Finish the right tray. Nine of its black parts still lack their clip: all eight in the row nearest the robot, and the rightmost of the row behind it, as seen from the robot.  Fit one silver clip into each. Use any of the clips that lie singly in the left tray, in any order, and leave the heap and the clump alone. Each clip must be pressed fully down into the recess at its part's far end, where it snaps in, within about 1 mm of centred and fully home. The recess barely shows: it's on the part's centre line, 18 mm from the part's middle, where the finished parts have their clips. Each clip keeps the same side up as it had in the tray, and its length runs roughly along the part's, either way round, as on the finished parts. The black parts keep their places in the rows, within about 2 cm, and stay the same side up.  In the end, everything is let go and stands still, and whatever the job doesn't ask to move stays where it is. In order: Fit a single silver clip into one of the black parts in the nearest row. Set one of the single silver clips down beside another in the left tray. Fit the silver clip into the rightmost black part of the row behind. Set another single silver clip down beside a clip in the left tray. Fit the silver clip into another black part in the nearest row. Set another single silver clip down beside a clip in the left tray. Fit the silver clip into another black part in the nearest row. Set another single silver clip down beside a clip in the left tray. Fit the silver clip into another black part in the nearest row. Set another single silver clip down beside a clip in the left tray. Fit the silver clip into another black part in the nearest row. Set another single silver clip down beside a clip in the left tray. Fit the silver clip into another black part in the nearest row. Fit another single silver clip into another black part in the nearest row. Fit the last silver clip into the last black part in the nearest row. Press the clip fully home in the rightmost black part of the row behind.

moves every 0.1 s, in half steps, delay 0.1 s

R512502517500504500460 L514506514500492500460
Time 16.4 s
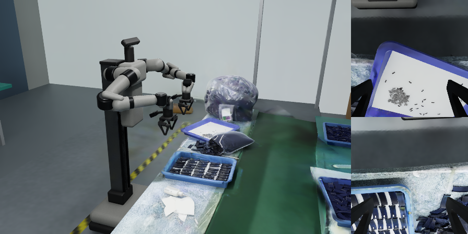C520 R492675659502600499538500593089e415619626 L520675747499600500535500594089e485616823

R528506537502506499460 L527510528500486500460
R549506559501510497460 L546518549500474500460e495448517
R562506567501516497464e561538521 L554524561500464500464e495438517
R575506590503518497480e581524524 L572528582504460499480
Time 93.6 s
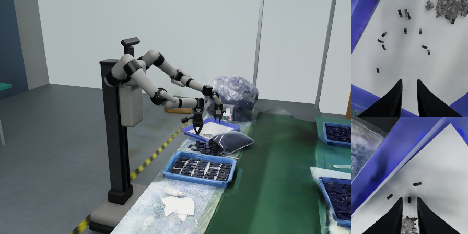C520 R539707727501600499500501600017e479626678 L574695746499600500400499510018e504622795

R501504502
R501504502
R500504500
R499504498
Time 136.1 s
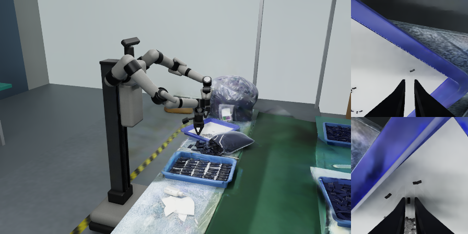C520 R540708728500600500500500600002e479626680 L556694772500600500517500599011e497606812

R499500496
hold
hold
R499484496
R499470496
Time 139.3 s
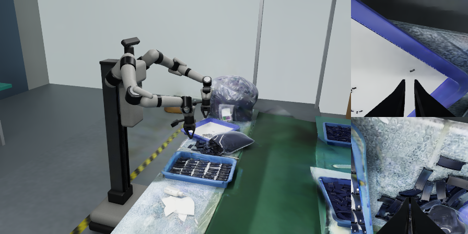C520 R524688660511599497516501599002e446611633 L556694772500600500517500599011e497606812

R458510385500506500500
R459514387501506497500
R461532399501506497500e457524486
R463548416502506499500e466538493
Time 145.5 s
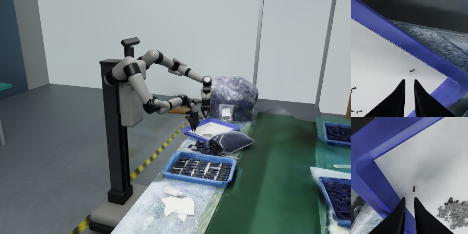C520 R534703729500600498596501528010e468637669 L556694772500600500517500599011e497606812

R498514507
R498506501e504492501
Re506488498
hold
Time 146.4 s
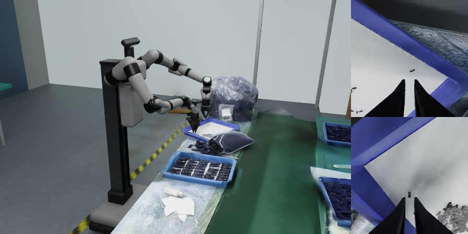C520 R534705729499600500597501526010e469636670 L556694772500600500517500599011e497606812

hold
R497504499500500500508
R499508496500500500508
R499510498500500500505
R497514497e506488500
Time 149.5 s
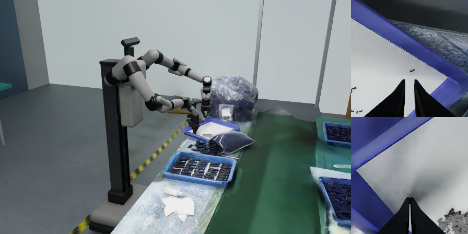C520 R534708729500600500597500526002e471633671 L556694772500600500517500599011e497606812

R496504499
R496504499
R496504499
R496504499
R496506499
R496488499
R496472499
R495476498
R502484499
R499496498
R499496498
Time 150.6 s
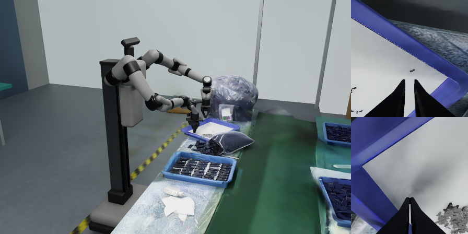C520 R534706729500600500597500526002e471632670 L556694772500600500517500599011e497606812

R498496501
R498496501
hold
hold
hold
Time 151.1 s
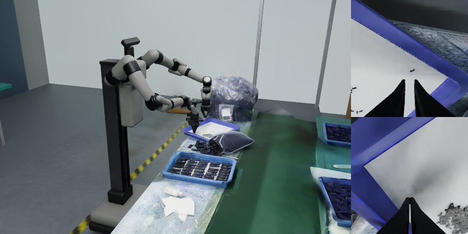C520 R533705729500600500597501526002e471631669 L556694772500600500517500599011e497606812

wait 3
R501480497499494498500
R501460496499490498500
R501440478499480496500
R495434463498472494500
R493446422497470492500e480434420
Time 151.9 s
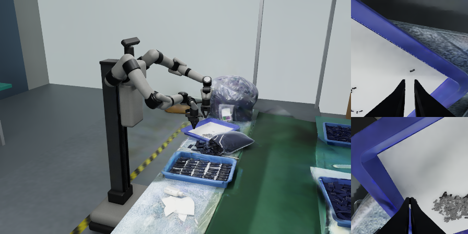C520 R532696728501600500593499536002e471627664 L556694772500600500517500599011e497606812

R489458393496468495500e463428409
R492480371495470493500
R489494374497472492500
R485502376497470492500
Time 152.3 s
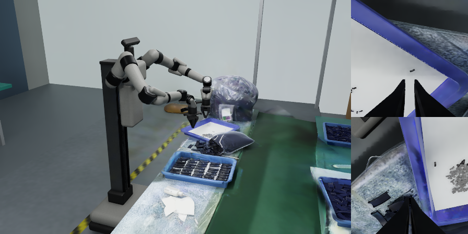C520 R529689704505600499581497559002e462614646 L556694772500600500517500599011e497606812

R484502378499470492500
R485498378499470492500
R484498378498470494500
R487500377498470494500
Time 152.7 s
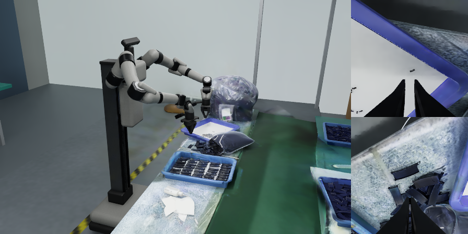C520 R525689685509600500567494574002e451606636 L556694772500600500517500599011e497606812

R488500373497472492500e454480472
R484504374497470492500e458488477
R478510380499470496500
R469530392499470498500
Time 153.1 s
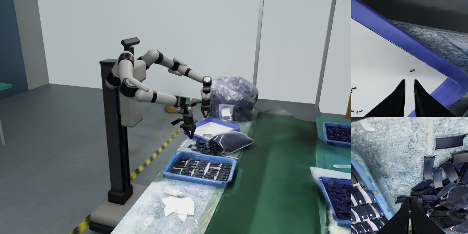C520 R523688657515599501545492589002e443601631 L556694772500600500517500599011e497606812

R477534406501470496500
R483546436501474497500
R483556459500478500500
R486552490503484501500
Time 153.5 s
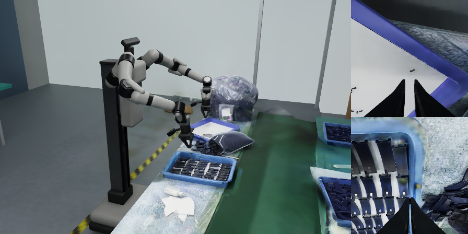C520 R521694640518598501528493596002e441603630 L556694772500600500517500599011e497606812

R492540507505490502500
R496530508503496501500
R498528505
R498520505
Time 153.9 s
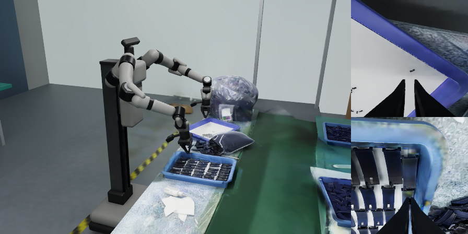C520 R520700640518598502524493597002e442607631 L556694772500600500517500599011e497606812

R498512505e498518501
R499506504e498514501
R493510505
R489512504
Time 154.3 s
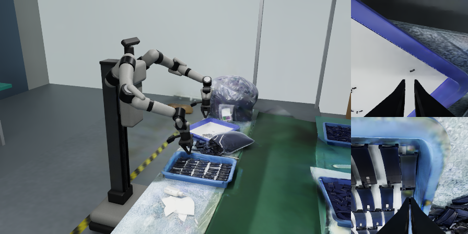C520 R521700640519598503525492596002e442609631 L556694772500600500517500599011e497606812

R489510504
R492506503
R497504503
hold
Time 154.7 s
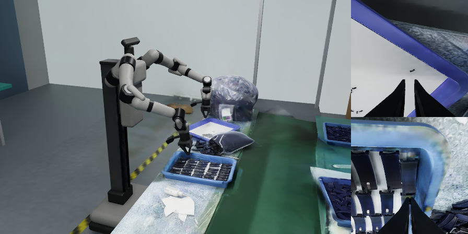C520 R520701640518598503524492597002e442609631 L556694772500600500517500599011e497606812

hold
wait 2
R501504502
R499510503
R501514504
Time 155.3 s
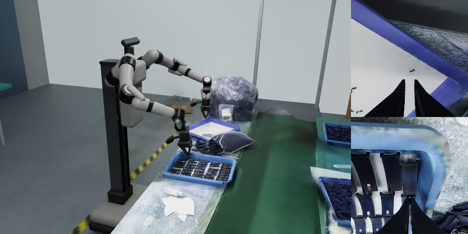C520 R520702640517598503524493597002e442610631 L556694772500600500517500599011e497606812

R505514502
R507512502
R504512501
R507506502
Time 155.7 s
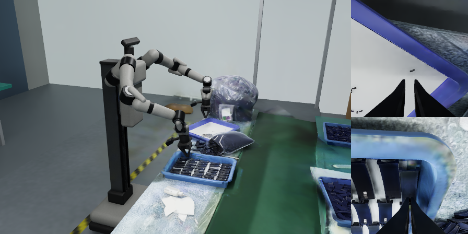C520 R519705641517599503523493597002e442611631 L556694772500600500517500599011e497606812

R507504502
R508504499
R508506499
R506506500
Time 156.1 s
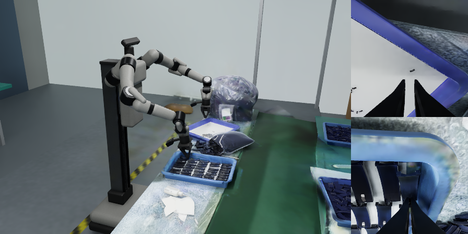C520 R520706641517599503523493597002e443612632 L556694772500600500517500599011e497606812

R506504500
R506504500
R506502500
R506500500
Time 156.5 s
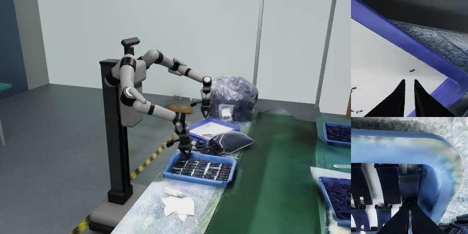C520 R520707641516599503523493597002e443613632 L556694772500600500517500599011e497606812

R506500500
R506500500
R504500501
hold
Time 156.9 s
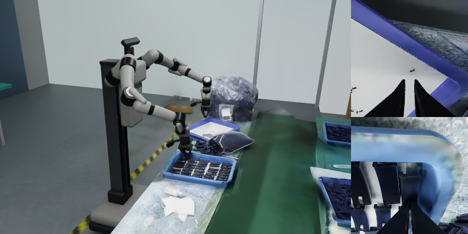C520 R520707641517598503524493597002e443613632 L556694772500600500517500599011e497606812

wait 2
R499498498502500499510
R501498497500500500510
R497484492500500500507
R496468489
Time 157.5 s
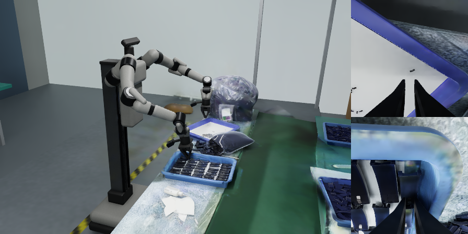C520 R521707641518598504524491597010e443612632 L556694772500600500517500599011e497606812

R499444496499502503500
R505424507497506503500
R512422540497510503500
R513430565498514505500
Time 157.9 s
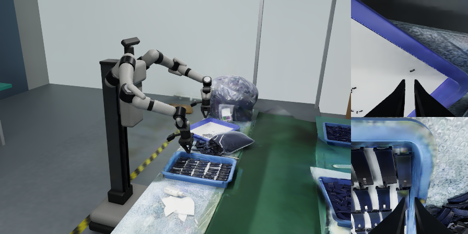C520 R521695644516599504530491595011e443607631 L556694772500600500517500599011e497606812

R520454595498516507500
R527472609498516505500
R529486626499514504500
R527492626500514506500e539538524
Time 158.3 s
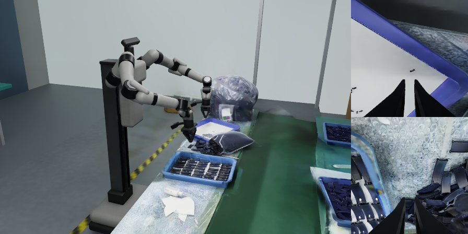C520 R526690665512599502543493590011e447606633 L556694772500600500517500599011e497606812

R528494624500516506500e543546529
R524498630503518508500
R516502632502516510500
R519500634501514508500
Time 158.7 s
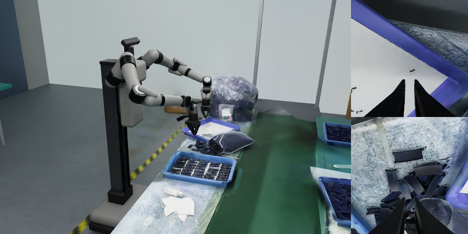C520 R532689685509600500554495584011e455612639 L556694772500600500517500599011e497606812

R522502630503514508500
R520510627501516508500
R514534608499516509500
R509550595501514508500
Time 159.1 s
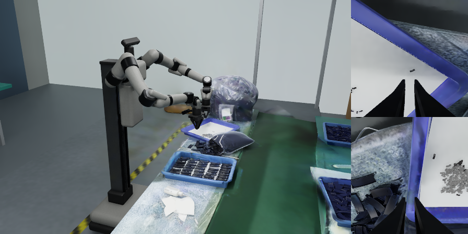C520 R538690710505600500565497576011e466621652 L556694772500600500517500599011e497606812

R502560559501514508500
R499560532498512507500
R497546514499508504500e511506526
R497534510e508498516
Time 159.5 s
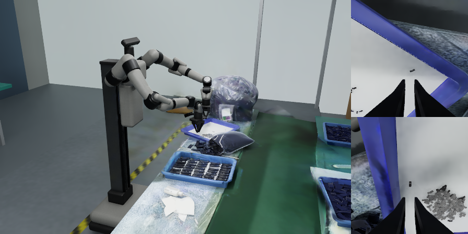C520 R538703721500600500573500569011e471628663 L556694772500600500517500599011e497606812

R499512504
R505496502
R501494502
R503496501
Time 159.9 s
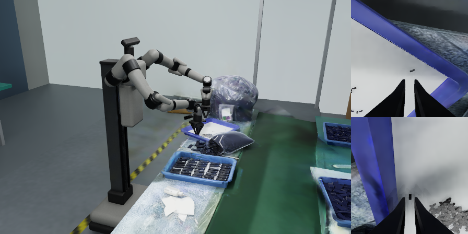C520 R538706721499600500573501569011e471628664 L556694772500600500517500599011e497606812

hold
R500496500
R502496499
hold
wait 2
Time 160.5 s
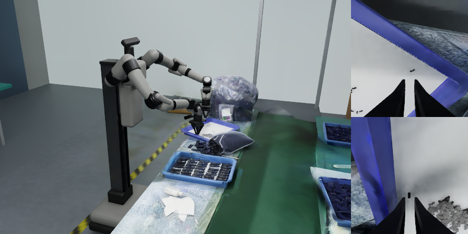C520 R538705721500600500573501569011e471628664 L556694772500600500517500599011e497606812

hold
R499506498
R499510498
R499512498
R498512501
R497510503
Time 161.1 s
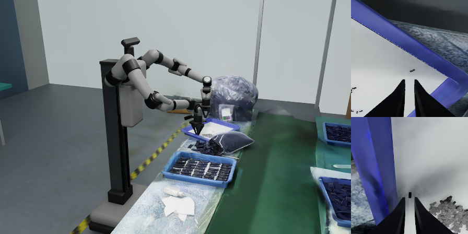C520 R539706721500600500573501569011e471628664 L556694772500600500517500599011e497606812

R495510504
R496512501
R497512503
R495512504e504496505
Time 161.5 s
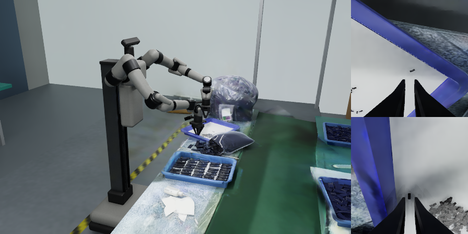C520 R539707721500600500573500569011e472628665 L556694772500600500517500599011e497606812

R495510504e504494505
R496508501
hold
hold
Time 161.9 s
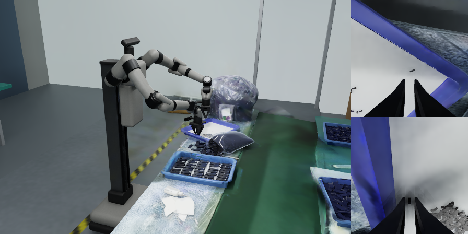C520 R539708721500600500572500569011e472628665 L556694772500600500517500599011e497606812

hold
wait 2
R498502501498502501494
R498504501498502501494
R497504499
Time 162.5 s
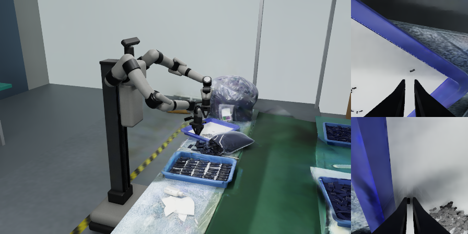C520 R539708721500600500573500569002e472627665 L556694772500600500517500599011e497606812

R499504496
R499502496
R499502496
R499488496
R499472498
R499476496
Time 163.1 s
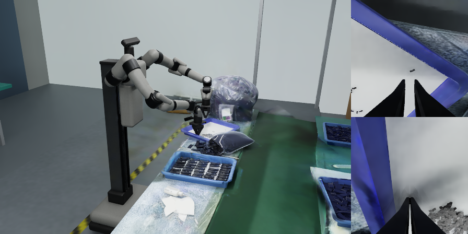C520 R538707721499600499573501568002e472627665 L556694772500600500517500599011e497606812

R504484501
R503492501
R503494501
R503494501
R501492502
R501494502
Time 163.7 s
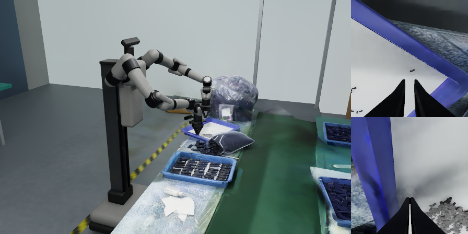C520 R538706721500600499573501568002e472626665 L556694772500600500517500599011e497606812

R503496501
hold
hold
R501478497500496500500
R501460496499494498500
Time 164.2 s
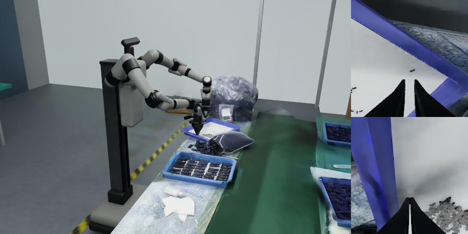C520 R538705721499600499573501569002e472626664 L556694772500600500517500599011e497606812

R499438479501488496500
R492434465499484496500
R485446423496482495500
R478458397496482495500
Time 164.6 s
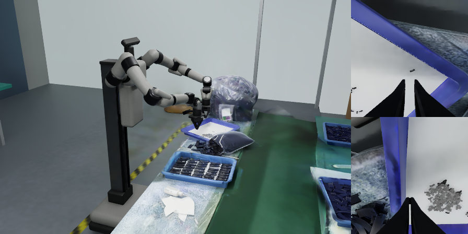C520 R537693717502600499566500575002e470620657 L556694772500600500517500599011e497606812

R473482378496484495500
R472494376496484495500
R468500382499484496500
R470500383498484494500
